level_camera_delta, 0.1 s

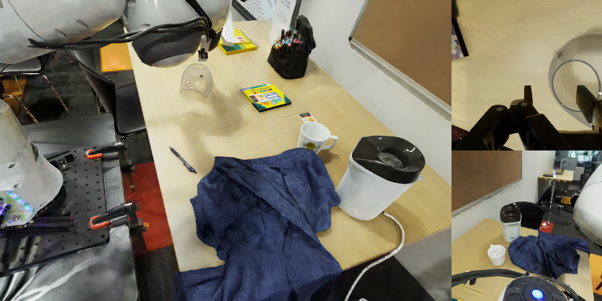R -58 505 1000, -11 82 56, 17 57 -80, 51. Camera 649, 6 73 68, 100 -9 0

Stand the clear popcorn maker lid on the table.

R504477484500499501518
